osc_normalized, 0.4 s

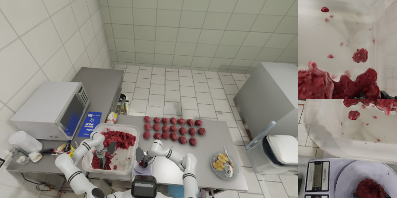R 290 28 56, -2 25 -97, 100 8 0, 51. L 243 328 49, -27 0 -96, -96 -1 27, 35. Camera -41 -12 1200, 65 3 -76, 7 -100 2

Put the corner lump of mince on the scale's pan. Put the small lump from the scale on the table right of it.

[0.002, -0.014, 0.060, 0.000, 0.000, 0.000, -0.32, 0.008, -0.004, 0.100, 0.000, 0.000, 0.000, 0.07]
